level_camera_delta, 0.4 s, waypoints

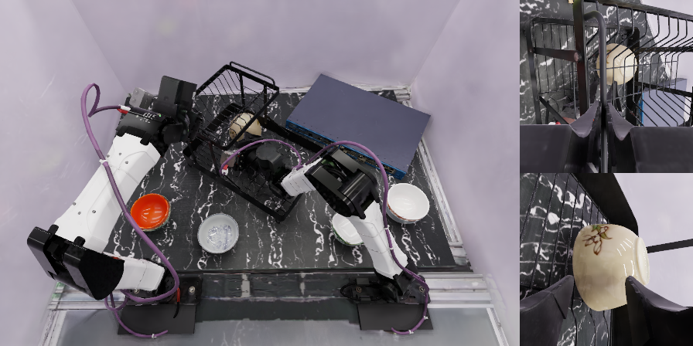R -72 784 592, -65 16 74, 23 -89 39, 51. L -187 570 489, -21 65 73, 46 -59 67, 6. Camera 850, -2 86 51, 100 2 0

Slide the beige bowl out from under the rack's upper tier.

R491481496504497505499 L495521491490499502494
